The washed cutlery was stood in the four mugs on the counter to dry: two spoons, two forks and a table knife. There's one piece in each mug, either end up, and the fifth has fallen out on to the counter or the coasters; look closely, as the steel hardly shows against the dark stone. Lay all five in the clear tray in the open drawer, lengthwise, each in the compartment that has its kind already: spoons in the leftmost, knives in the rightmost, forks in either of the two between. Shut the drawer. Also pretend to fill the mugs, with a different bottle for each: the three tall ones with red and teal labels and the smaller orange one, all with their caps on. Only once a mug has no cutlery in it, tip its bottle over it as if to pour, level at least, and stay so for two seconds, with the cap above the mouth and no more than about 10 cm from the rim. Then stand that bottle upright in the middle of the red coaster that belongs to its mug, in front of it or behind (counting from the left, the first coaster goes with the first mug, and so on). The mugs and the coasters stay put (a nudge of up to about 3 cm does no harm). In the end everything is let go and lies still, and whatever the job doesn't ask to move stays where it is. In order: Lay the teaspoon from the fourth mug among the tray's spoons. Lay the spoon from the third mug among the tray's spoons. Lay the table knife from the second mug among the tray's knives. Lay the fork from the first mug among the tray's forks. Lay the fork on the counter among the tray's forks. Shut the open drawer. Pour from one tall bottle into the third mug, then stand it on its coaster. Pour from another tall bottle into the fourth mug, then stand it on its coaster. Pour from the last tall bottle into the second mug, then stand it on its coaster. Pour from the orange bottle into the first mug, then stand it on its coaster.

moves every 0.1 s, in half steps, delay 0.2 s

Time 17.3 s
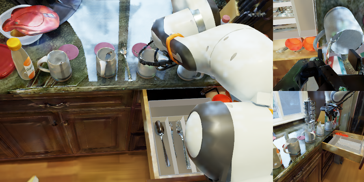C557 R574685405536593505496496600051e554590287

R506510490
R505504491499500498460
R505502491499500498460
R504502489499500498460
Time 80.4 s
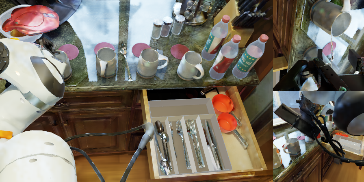C557 R452674386515578561466446577052e495602242

R494512520
R491504513
R491498509503496501460
R492498506503496501460
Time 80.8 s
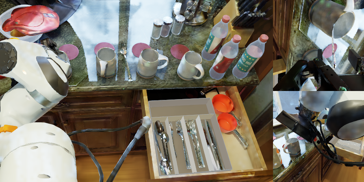C557 R453679390515578561466446577052e494603247

R494498505503496501460
R496500506501496502463
R496500506503496501474
R498500505501496502484
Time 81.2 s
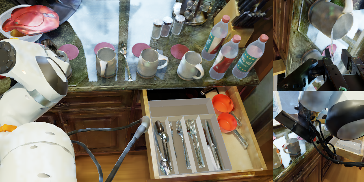C557 R452679391514578561466446577027e493604247

R499500503500496500494
hold
hold
hold
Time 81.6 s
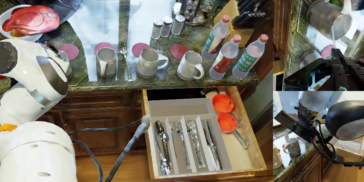C557 R452679391513577562466445576004e493604247

hold
hold
hold
hold
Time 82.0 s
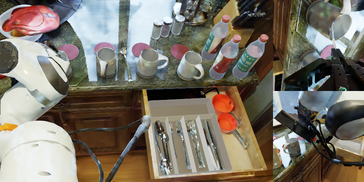C557 R452679392513577562465445576004e494603247

R502492495
R502482495
R505448487
R508416481
R512376470
R517354461
R520346457496502495497
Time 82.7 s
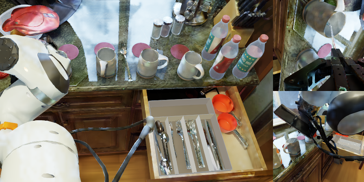C557 R452673391511577563465443575004e496602246

R522348457496502495497
R521394466496504495497
R518438476497504493497
R516472483497504493497
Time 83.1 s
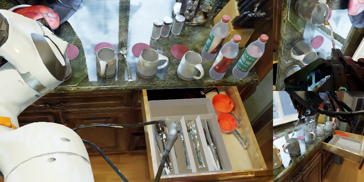C557 R453652387509577564466442574004e502597241

R516484486498504492497
R516484486498504492497
R516484486498504492497
R513484490499504494497
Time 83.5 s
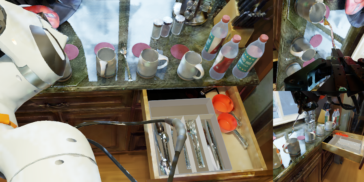C557 R453648386509577563466443575004e504596240

R507488492
R505492496
R502498499
R502500499
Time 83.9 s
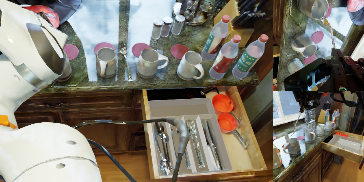C557 R455647385511577562464445575004e505596239

hold
hold
hold
R527506492495492498497
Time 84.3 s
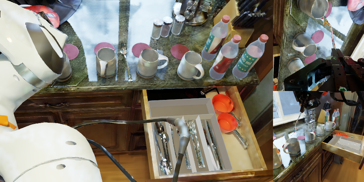C557 R455646385512577562465445576004e505595239

R556510482487484495497
R581516475481474493497
R561520480482476495497
R560532478479474497497
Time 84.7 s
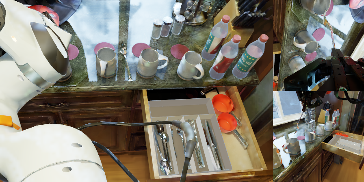C557 R460645383512578561463446576004e507594238

R563540475479470497497
R575540471478466495497
R557534475481472498497
R556538473481472498497
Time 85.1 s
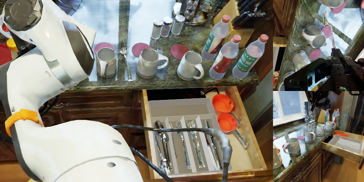C557 R471647380509583555453454576004e516590236

R557540471479470497497
R566540467477466498497
R573542463477464498497
R576542464475462499497
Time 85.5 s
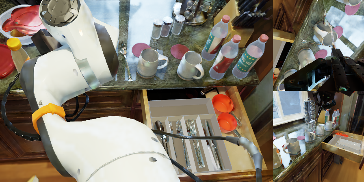C557 R481650378506587549445462574004e522588235

R570542465477464498497
R568544466477464498497
R568544466477462498497
R564542467478464500497
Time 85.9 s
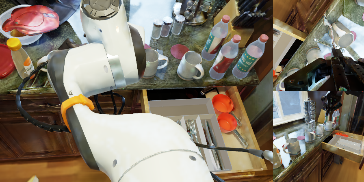C557 R496656373502593538432474568004e529586234

R564544467478464500497
R564544467478464500497
R561544469478464500497
R561544469478464500497
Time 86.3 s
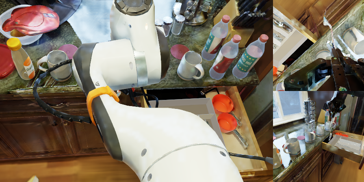C557 R508661368501596527421484559004e533585234

R563546470478462500497
R561544471479464499497
R566546471479464497497
R570548471478464495497
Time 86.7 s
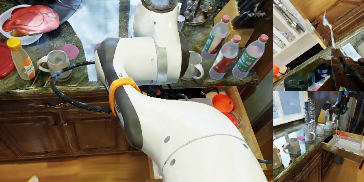C557 R519667364500599515413492548004e536584236

R571548473480464494497
R572550475480464496497
R574552474479464497497
R575552471479464497497
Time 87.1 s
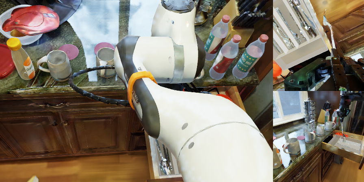C557 R531673359501600504406500535004e539583239

R552540480486472498497
R553540481486474498497
R559542479485472496497
R572548475482468495497
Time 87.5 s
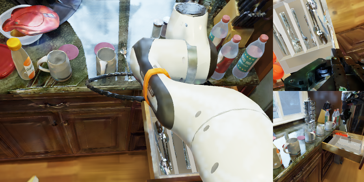C557 R540679356503600495403504523004e541583242

R559540481486474498497
R561544480486474498497
R564548476484474499497
R571554473483472497497
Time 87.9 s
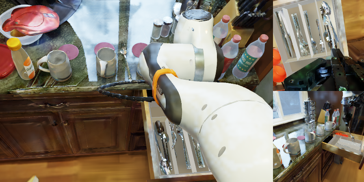C557 R551685352508599487401509510004e542582246

R557544480486476498497
R540560481489480501497
R524574484494484501497
R515568489496486502497
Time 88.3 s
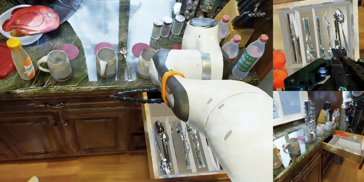C557 R560691348511597479401512499004e544582251

R509580491501488502497
R508588494504490503497
R507574497504492503497
R506576495504494503497
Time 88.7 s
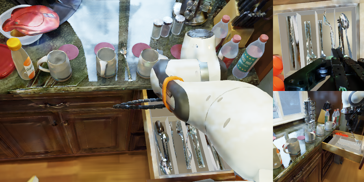C557 R562699346513596476401512496004e545582254

R506576495505494502497
R505576506505496502497
R504576518505496502497
R504574540
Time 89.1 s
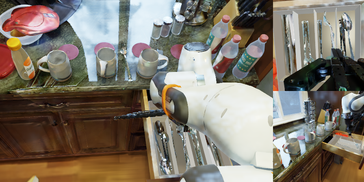C557 R562711344513596475401511493004e546582260

R503574558
R502574570
R501580577
R500588575
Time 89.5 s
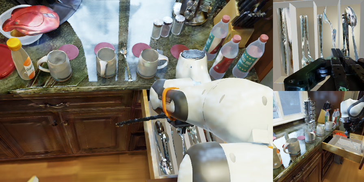C557 R563720348513596476401511492004e548583268

R501594572
R501594564
R502586555
R502576546
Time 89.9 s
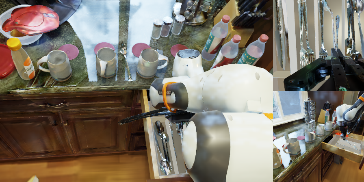C557 R564730356514596476401512492004e552587281

R499554536
R498544529
R499538525505500502497
R498536523507500501497
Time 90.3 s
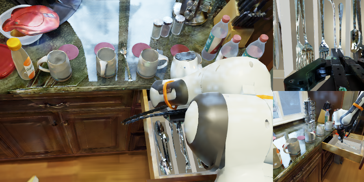C557 R564739361513596475401511492004e555592291

R500534522507500501497
R499534521505500502497
R497532521506500504497
R497532521506500504497
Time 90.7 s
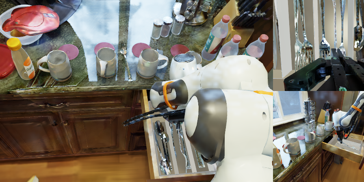C557 R565742362514596475401512492004e556594295

R497530521506500504497
R495524518505500502497
R495520518507500501497
R494514516507500501497
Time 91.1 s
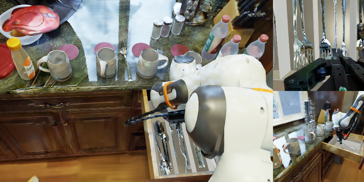C557 R565745363513596475401512492004e557596297

R493512514508500503497
R493510514506500504497
R495510513506498504497
R495510509
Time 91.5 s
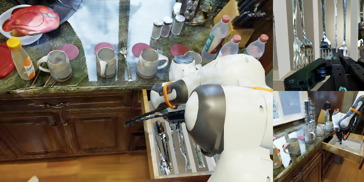C557 R565746363513596475401512493004e557597298

R496508506
R498504501
hold
hold
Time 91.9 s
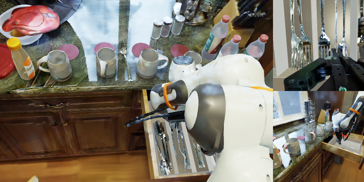C557 R564747365513597477401511493004e557597299

hold
hold
hold
R498498496500500500515
R498498496500500500515
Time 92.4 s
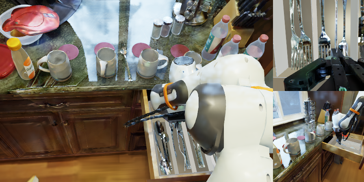C557 R565748365512597478401511493004e557597299

R498498496500500500513
hold
hold
hold
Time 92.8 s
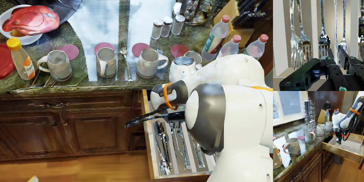C557 R565748365512597478401511493019e557597299

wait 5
R502486499
R500474500
R499438498
R500404496
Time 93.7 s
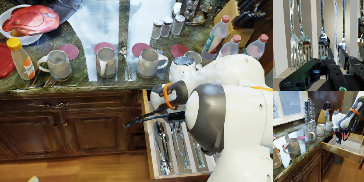C557 R564747365512597478401511493019e557597298

R488372497
R474352501
R454348511
R437352521
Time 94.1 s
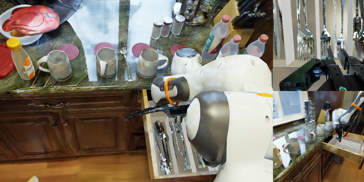C557 R564735367513597480401511493019e555592291

R424364536496498506505
R416376546496496511505
R410388558498494514508
R406396567498492519500
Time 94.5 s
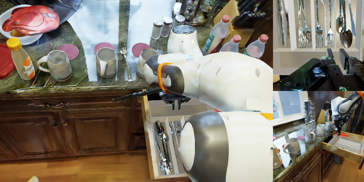C557 R556713371513597481401512492021e550587281

R404404577499490521505
R401410585500490522500
R410430585499490521505
R418448583497492521500
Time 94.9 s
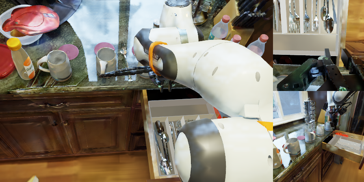C557 R543697380507599485401505488028e548586279

R423464581494492520500
R445482561492494517500
R444488564493494514500
R442488569493494514500
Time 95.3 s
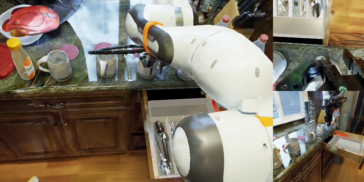C557 R533687391500599488401498483032e548588283

R434484580494494516500
R444488564493496514500
R445496570493496512500
R446504577493498512500
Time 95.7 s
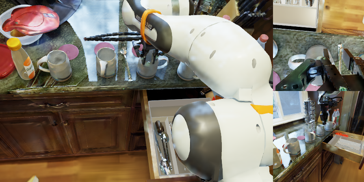C557 R526684399496599490402494480032e549591290

R440506588494498510500
R454510571493498508500
R458522575493500503500
R463532582492502502500
